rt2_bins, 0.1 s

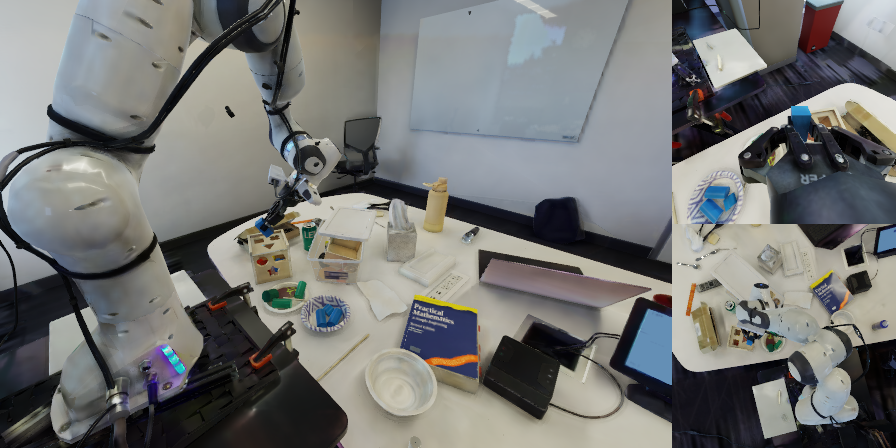R 384 264 239, -59 40 -70, 55 83 0, 30. Camera 0 -485 631, 62 65 -44, 72 -70 -2

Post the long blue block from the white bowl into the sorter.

0 129 145 126 135 140 135 255
